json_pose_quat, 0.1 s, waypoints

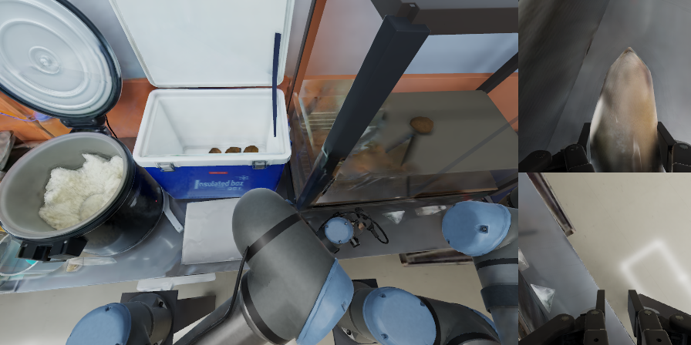R 140 -570 384, -17 -30 -94, -87 50 0, 22. L 272 -407 36, 20 -49 -85, -92 -38 0, 54. Camera 71 -1 942, 47 -5 -88, -5 -100 3
{"right": {"position": [0.140, -0.570, 0.384], "rotation": [0.152, 0.492, -0.853, 0.086], "gripper": 0.022}, "left": {"position": [0.272, -0.407, 0.036], "rotation": [0.152, 0.799, -0.535, 0.228], "gripper": 0.054}}

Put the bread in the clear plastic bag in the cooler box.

{"left": {"position": [0.274, -0.409, 0.048], "rotation": [0.153, 0.802, -0.530, 0.228], "gripper": 0.053}}
